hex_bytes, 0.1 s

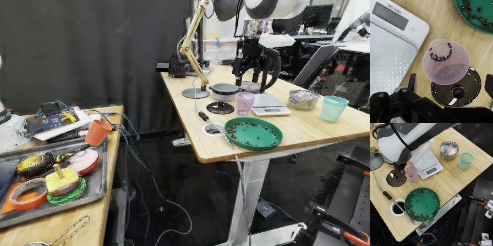R 237 215 677, -2 100 0, -85 -2 -53, 89. Camera 341, -1 49 87, 100 1 0

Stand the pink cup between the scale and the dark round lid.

8008008008017FF7F5000
